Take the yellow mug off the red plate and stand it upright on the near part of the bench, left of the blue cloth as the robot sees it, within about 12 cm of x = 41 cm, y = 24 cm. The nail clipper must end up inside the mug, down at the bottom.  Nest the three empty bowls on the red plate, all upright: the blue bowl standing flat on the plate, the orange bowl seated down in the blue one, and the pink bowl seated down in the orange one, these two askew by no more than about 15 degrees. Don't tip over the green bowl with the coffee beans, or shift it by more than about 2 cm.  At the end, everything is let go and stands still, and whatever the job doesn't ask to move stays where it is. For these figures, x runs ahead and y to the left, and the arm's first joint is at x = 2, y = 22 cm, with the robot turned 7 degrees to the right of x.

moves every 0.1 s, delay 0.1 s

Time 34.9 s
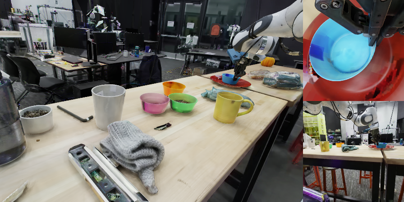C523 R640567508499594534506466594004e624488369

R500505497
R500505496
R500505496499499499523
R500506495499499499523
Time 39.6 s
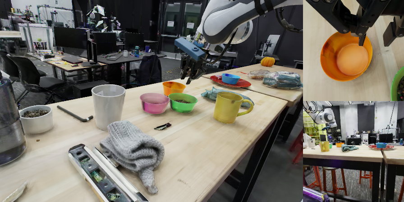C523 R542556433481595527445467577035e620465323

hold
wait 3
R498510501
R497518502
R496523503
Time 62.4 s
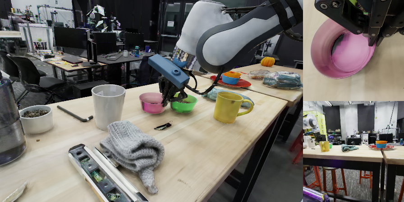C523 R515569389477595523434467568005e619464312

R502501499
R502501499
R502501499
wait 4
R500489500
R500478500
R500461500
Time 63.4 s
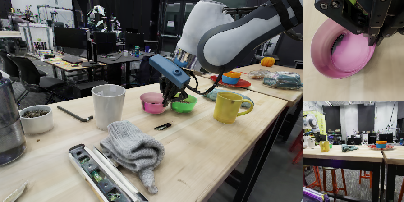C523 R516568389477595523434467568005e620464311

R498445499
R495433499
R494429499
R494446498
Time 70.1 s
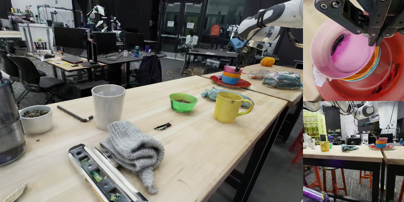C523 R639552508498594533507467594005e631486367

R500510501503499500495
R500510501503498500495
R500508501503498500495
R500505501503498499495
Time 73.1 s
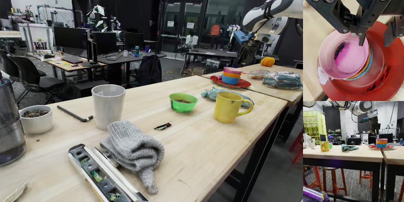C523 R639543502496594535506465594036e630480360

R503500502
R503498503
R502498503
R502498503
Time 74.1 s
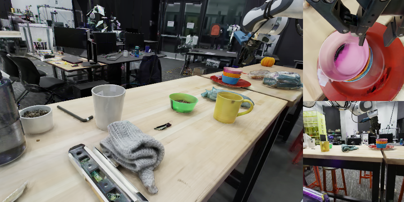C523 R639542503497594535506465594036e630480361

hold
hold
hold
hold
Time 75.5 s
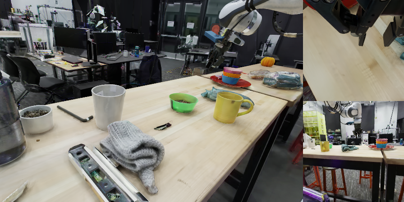C523 R580549480473595517485478596036e620475352

R383512367488475513500e493476444
R422508398492481510500e498481455
R405512356488475511500e500479443
R440508392492482508500e504483455
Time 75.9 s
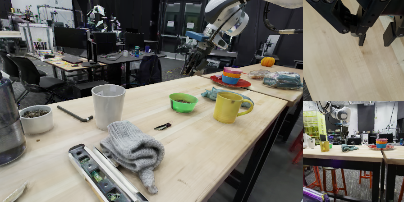C523 R546552450462592498466487593036e616471342

R432512355489478509500e507482445
R460508394493484507500e510486456
R459512367490481507500e513486449
R466514357490480507500e516488447
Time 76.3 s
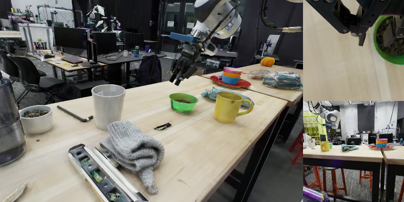C523 R524555414458589479448495585036e615467331

R480511388493484506500e514490456
R490512399494486504500e516492458
R501508429497491504500e515494467
R505506455498495504500e512496476
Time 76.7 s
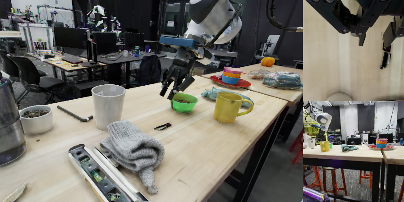C523 R514558380461585464434501575036e617465321

R507504476499498504500
R508502489500499503500
R507502495500500503500
R506502496501500503500
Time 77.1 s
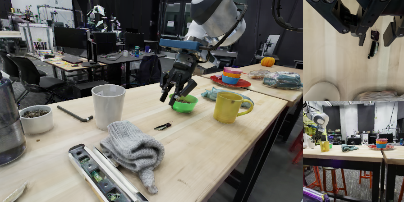C523 R514559373462584461431502573036e619464318

R506501496501500503500
R505501497
R504500499
hold
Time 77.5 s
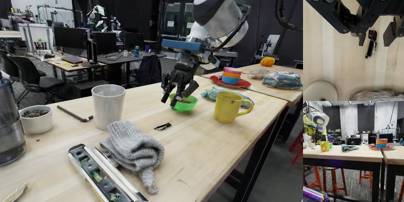C523 R516559371460583460431501572036e620464317

hold
R498501502
R497502501
R497502501
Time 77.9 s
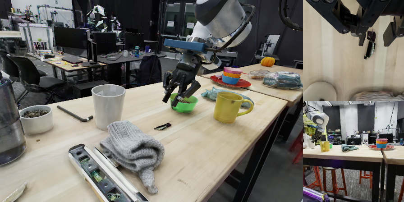C523 R516559371459583462431500573036e621464315

R498501501
R498501501
hold
hold
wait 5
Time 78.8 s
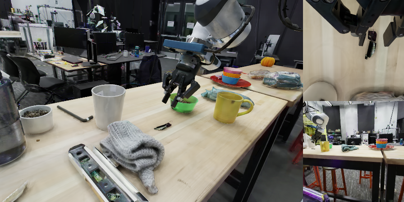C523 R516560371459583462431500573036e620464315

hold
R499498501
R499498501
hold
hold
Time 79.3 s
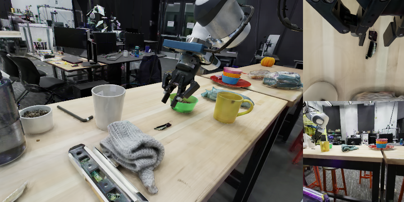C523 R516560372459583462431500573036e620464316

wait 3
R501503499
R501506498
R501507498
R501509498
R501511498
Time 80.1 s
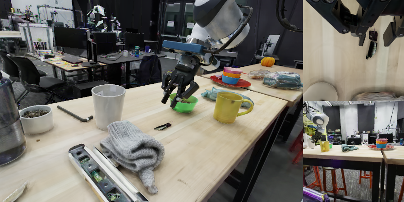C523 R516561372460583461431500573036e620464316

R501511498
R502512497
R503512497
R503512496
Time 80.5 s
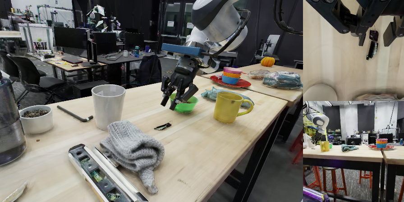C523 R515563371460583461432501573036e619464317

R503512496
R503513496
R503512497
R503512497
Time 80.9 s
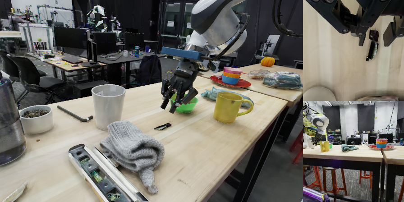C523 R516565371460583461432502573036e619464318

R503512497
R503512496
R503513496
R503513496
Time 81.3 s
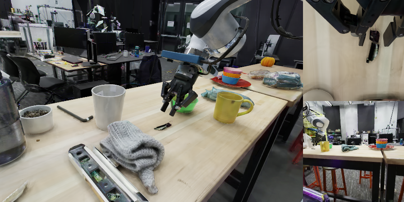C523 R516568371460583461432502573036e618464318

R503512496
R502512496
R502512495
R502512495
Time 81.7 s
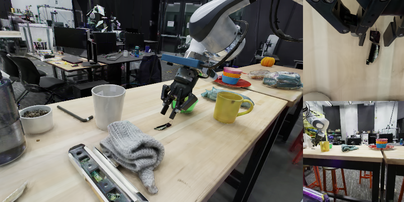C523 R516571371460583461432502573036e618465319

R503512495
R503513495
R503512496
R503512495
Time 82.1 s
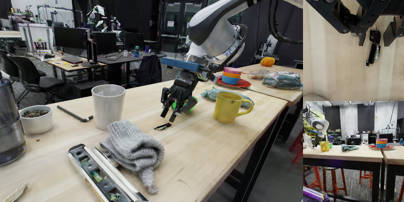C523 R516573370460583461432502573036e617465320

R502511495
R502511495
R502511495
R503512495
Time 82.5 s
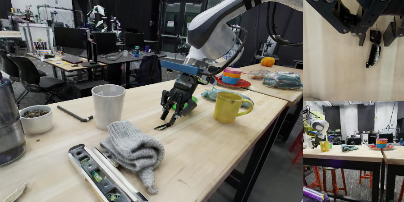C523 R516575370460583461432502573036e616465320

R503512495
R503512495
R503512495
R503510495501499501464
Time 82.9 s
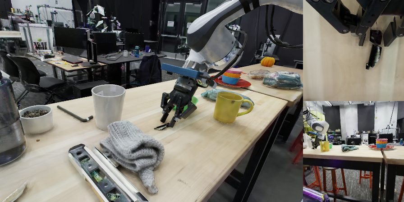C523 R516577369459583461432502574036e616465321

R503510495501499501464
R504511496502498500468
R505511496502498500477
R505511496502498500480
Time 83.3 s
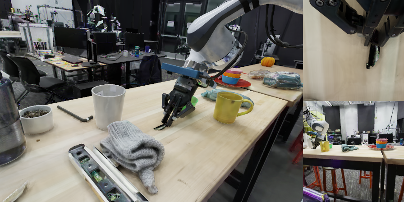C523 R516577369459582461432501574019e616465321

R505511496502498500480
R500500500500500500480
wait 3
R500491500
R500482500501499500490
R501469499
R503459497501498499490
R506465496
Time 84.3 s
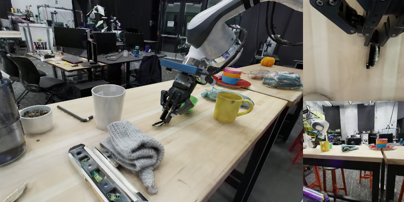C523 R514573370457582461432500574019e616465320

R508476495501499498490
R510489495501499497490
R510496495500499497490
R510499495500498497490
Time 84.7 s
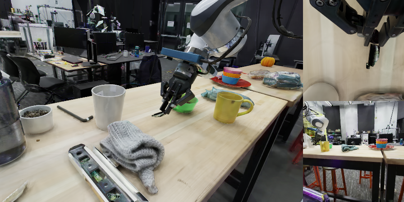C523 R513566370457582462432498574019e619464317

R510499495500498497490
R509499496
R506498497
R504498497
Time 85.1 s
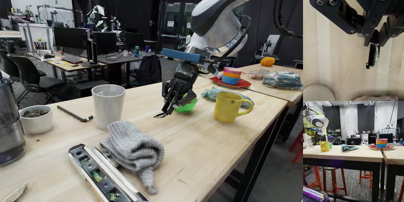C523 R515566370459583461431500573019e619464317

R502499497
R501501498
hold
hold
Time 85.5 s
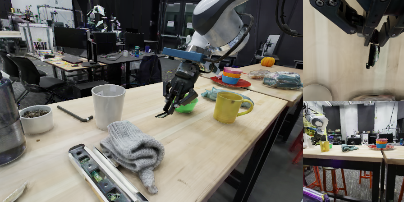C523 R516565369460583461431500572019e620464316

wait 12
R502498503501500500490e501500499
R511492508505497498490e506499492
R526484514511493495490e512498482
R544473522518490492490e520498469
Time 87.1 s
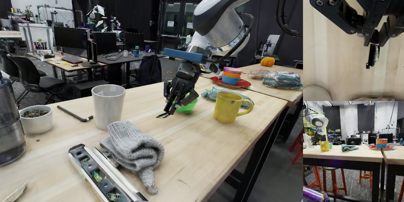C523 R517566370461584463430499571019e620464315

R562461528523488489490e527498456
R580452531526487485490e531501445
R594446532528487481490e532504437
R603444532529489478490e531509432
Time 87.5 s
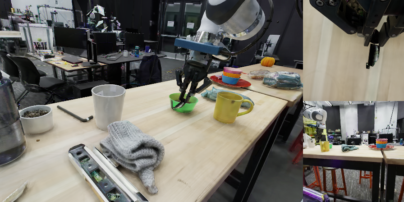C523 R533556381475595481422492562019e626464306

R606444529529491476490e527513432
R604446523526494475490e522516435
R596451516523496476490e517518441
R581459510518498480490e511517451
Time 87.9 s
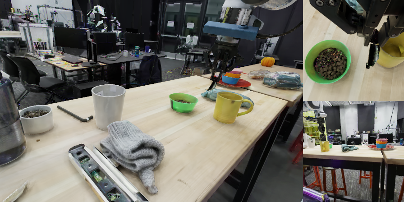C523 R562539392499599510416494554019e634466290

R559472504512499485490e506513464
R537486499506499490490e502509478
R521496497501499494490
R512502496499499496490
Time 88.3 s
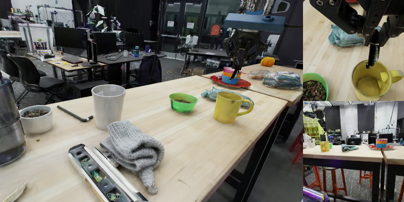C523 R577529395511596525415496553019e637470280

R509503497498499496490
R509503497498499496490
R509502498498499496490
R507501498499499497490
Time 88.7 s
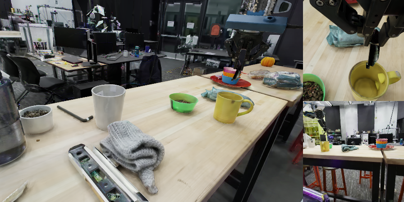C523 R578530394513596524415498553019e637470279

R504501498
R501500499
hold
hold
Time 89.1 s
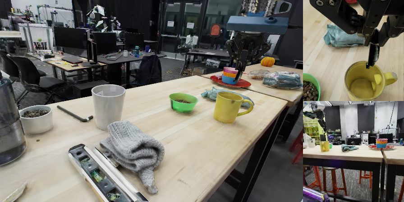C523 R580530394515596523415500552019e636470279

hold
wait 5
R501515500
R501530499
R500534500
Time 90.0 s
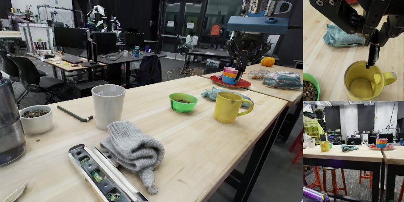C523 R580531394515596523415501552019e636470278

R496540501
R492542500
R490544500502501502490
R488542499502501503490
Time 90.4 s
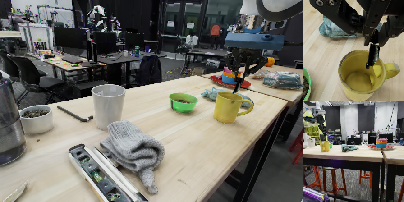C523 R581542393516596522414503551019e636470278

R488535500502502503490
R488529501502502503490
R487524501502502503490
R487521501502502503490
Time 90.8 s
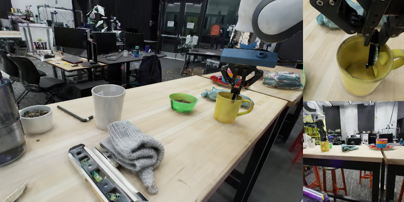C523 R580552392517596522414503551019e635470279

R488519501501502503490
R488516501501502503490
R488515502501502503490
R488514502502502504490
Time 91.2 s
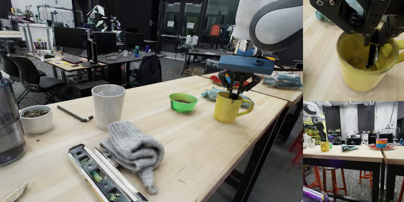C523 R580556391517596522414504551019e634470279

R488514502502501504490
R489514501502501503490
R490511501501502503490
R490509501501502503490
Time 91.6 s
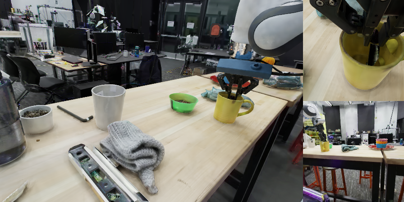C523 R579559391517596523414503551019e634469280

R490507501501502503490
R491506501501502503490
R491505501501502503490
R491505501501502503490
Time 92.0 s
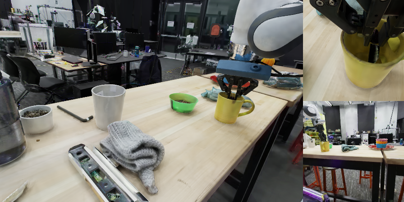C523 R579560391517596523414503551019e634469280

R491505501501501503490
R493503500
R495502500
R498500500
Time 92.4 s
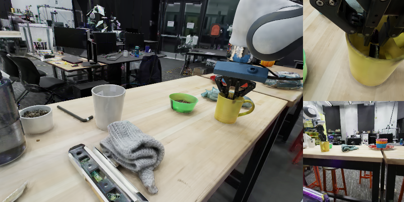C523 R577561392515596524415500552019e634469281

hold
hold
hold
R500499500499500500514
R500499500499500500508
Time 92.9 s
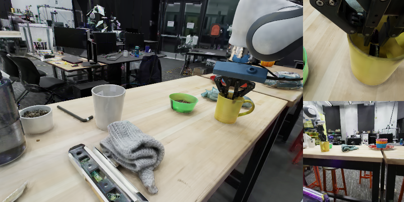C523 R576561392515596524415500552019e634469282

R500485500499500500508
R500470500
R501452499499500500522
R502439497499500499522
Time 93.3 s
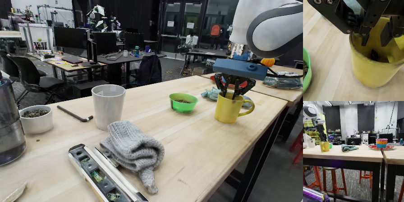C523 R576558393514596524415499553029e634469281

R503432495499499499540
R503430495498498498540
R504450494498498498537
R503471495497498498528
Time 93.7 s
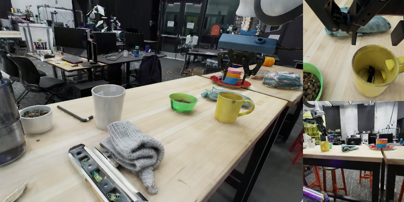C523 R576540393513596525416497553063e636470279

R504489495497499498519
R504497495497499498510
R504498496497499498500
R504498496497499498500
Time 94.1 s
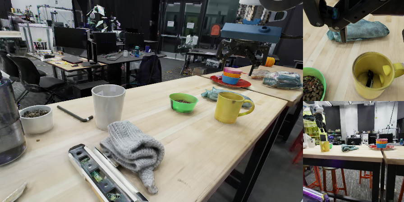C523 R576535393513596525415497553087e637470278

R503498497498499498500
R502497499
hold
hold
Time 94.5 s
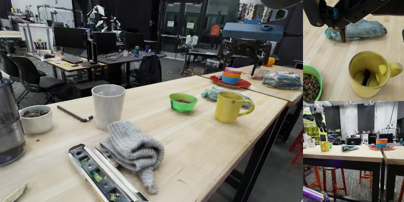C523 R577535392514596524415500552087e637470278

hold
hold
hold
hold
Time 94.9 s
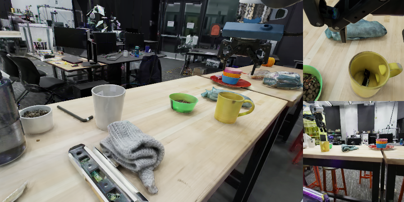C523 R576535392514596523415500552087e636470278

hold
hold
hold
hold
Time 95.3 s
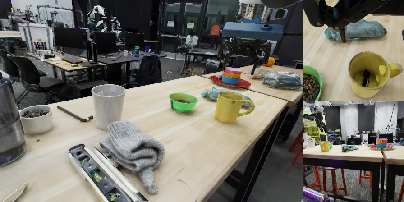C523 R577535392514596523415500553087e636470278

hold
hold
hold
hold
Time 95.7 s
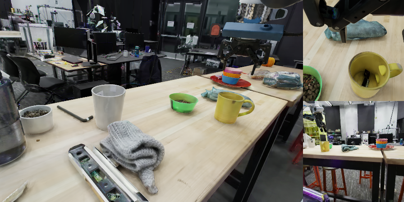C523 R577535392514596523415500553087e636470278

hold
hold
hold
hold
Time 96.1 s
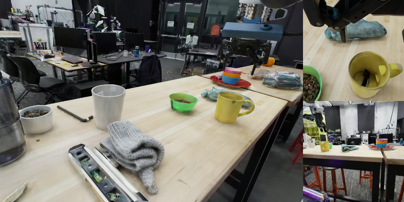C523 R577535392514596523415500553087e636470278

done
